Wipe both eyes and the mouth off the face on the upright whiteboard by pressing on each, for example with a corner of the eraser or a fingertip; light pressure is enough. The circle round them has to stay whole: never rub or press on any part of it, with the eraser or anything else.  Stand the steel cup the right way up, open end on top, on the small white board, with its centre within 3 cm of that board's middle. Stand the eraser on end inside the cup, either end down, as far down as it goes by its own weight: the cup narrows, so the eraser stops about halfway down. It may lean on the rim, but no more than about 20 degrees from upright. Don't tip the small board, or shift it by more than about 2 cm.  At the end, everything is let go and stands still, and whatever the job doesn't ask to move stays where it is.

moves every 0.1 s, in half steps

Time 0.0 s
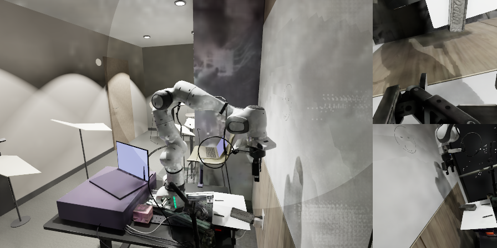C513 R589613453512599504544491590088e477520505

R506476510497498495460
R509450519494498490460
R518410534493496481460
R521378545488496476460
R520358555487496472460
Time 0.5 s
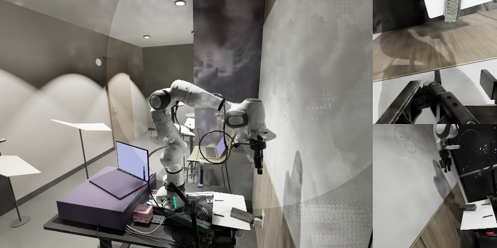C513 R593603456520598500541492591051e472520507

R515352560487496470460
R513354559487494472460
R512356557487494472464
R512360555486496474474
R514362556486496474484
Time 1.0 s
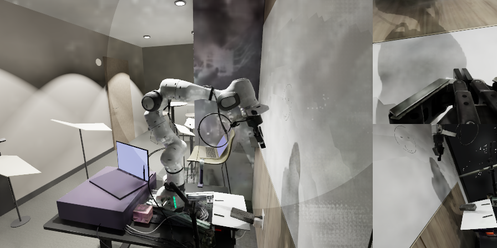C513 R598578466537593494536492593006e461523512

R515362554486496474493
R517362552486496474500
R518362550486496474500
R520362549486496474500
R522362547484496473500
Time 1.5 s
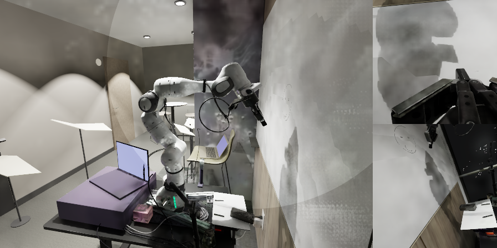C513 R602549477554583488530494595000e454525515

R524360548484496473500
R526360548485496471500
R527360547485496471500
R527362547485496471500
R527364545486496474500
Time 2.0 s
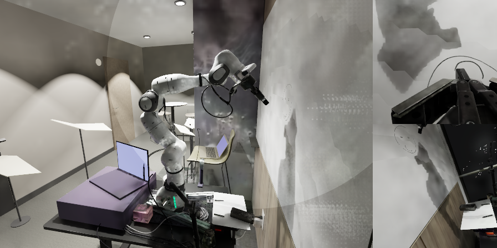C513 R607523487569571484525497597000e453526516

R525386540487496478500
R523404531491496481500
R520440518493498488500
R519466507496500493500
R516484500
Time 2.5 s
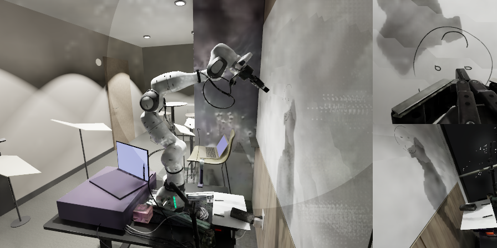C513 R608510492575564483523499597000e454526517

R515492500
R511492499
R508492500
R506492502
R504496501
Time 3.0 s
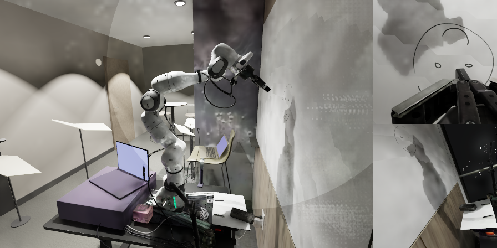C513 R610509491576563482523500597000e455525517

hold
hold
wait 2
R516514486
R534528474500502500500
R551544458
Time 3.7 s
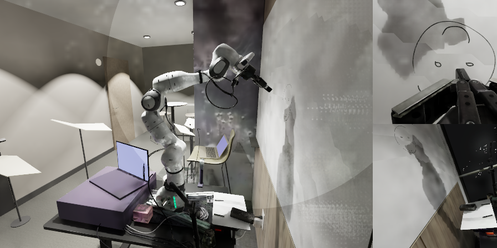C513 R612509491576562482524500597000e456525516

R562558448
R553554450
R546552452
R539546455
R531534463
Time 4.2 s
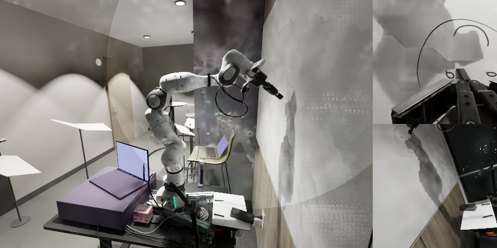C513 R624519483576563481525498597000e464522513

R527524468
R516514477
R509506482
R506500485
R504498485
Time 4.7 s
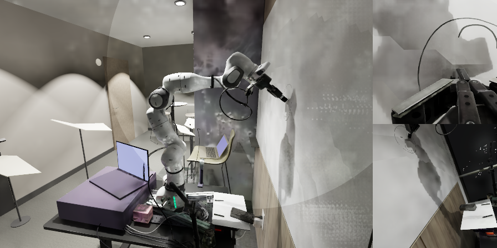C513 R628521481576563481525498597000e468521512

R505496483
R507498483
R507498483
R509498482
R509498482
